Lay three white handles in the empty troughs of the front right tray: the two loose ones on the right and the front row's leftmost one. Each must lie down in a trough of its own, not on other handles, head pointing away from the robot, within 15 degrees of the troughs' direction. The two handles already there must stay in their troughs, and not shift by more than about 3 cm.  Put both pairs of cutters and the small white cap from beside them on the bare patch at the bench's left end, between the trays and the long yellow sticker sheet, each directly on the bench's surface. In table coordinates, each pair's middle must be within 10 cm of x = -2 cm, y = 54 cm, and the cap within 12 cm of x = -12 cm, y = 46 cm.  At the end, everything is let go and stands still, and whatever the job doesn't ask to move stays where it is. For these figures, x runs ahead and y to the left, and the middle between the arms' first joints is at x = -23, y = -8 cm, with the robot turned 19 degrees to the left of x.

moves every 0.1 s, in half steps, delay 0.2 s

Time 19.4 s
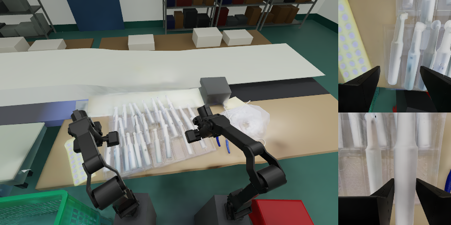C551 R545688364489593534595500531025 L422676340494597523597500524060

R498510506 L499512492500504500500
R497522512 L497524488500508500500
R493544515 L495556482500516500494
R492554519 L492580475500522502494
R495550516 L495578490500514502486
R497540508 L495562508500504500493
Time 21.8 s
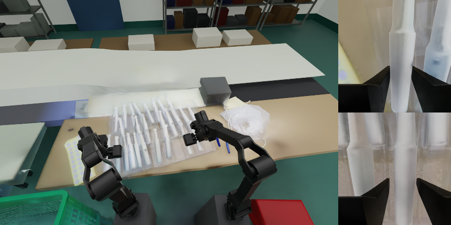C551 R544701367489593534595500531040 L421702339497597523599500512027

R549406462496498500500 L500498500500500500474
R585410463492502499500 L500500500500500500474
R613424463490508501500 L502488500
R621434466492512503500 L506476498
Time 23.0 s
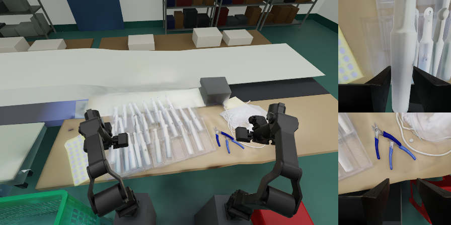C551 R605666343498596530598507483040 L440675340498598518598499518027

R633478446500550500500 L617508521496494502490
R631478446500548500500 L617508523498494502490
R616478453502538500500 L621510524500492502490
R600482458500530500500 L624512524502490502490
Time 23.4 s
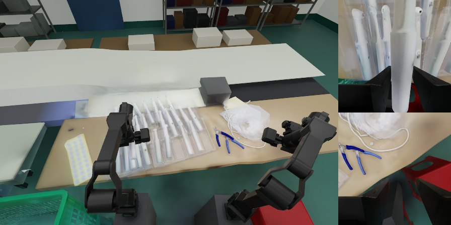C551 R632662332509596528586507450040 L464676344497599515598500521027

R568488473500520500500 L628518526504490502490
R544490481500512500500 L632520529506492500490
R519494493 L630528528506492500490
R506498496 L630532526506494500490
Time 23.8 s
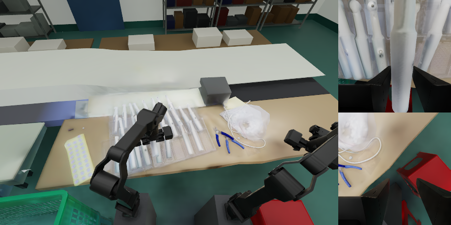C551 R647660327513595527578507437040 L489680349494598516596502527027

L613534523
L595532520504500500490
L563522515
L539514511
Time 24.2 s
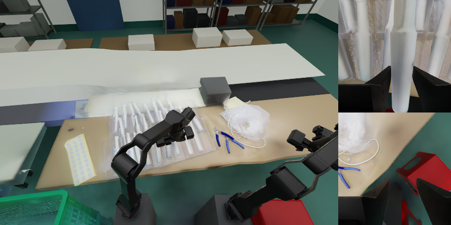C551 R648660326513596527577507437040 L512687353492598519596502529027

L516504505
L504502502
hold
hold
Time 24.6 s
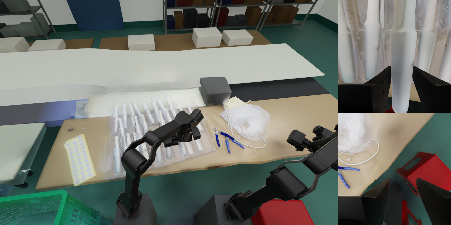C551 R648660326513596527577507437040 L517689354492598520596502529027

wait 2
L498512504
L495524508
L493542513
L491554515
L493550513
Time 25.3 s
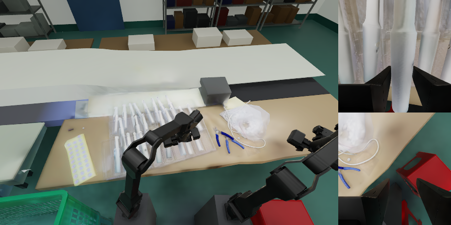C551 R648660326513596527577507437040 L516693356492598520596502530027

L497540508
L500530504
L498526500
L500516498500500500515
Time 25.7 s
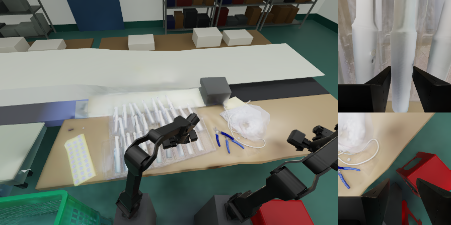C551 R648660326513596527577507437040 L515702358492598520596502530027

L500508500500500500515
L500502498500500500514
hold
hold
